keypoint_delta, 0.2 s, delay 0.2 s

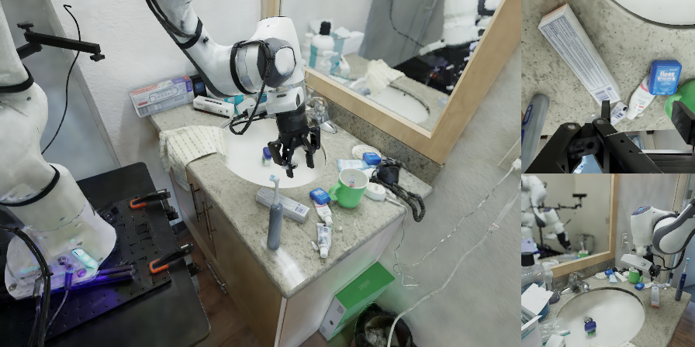R 111 498 529, 24 91 -34, 85 -3 53, 62. Camera 606, 1 70 72, 100 -2 0

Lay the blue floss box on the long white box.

R547535506480504510489509513
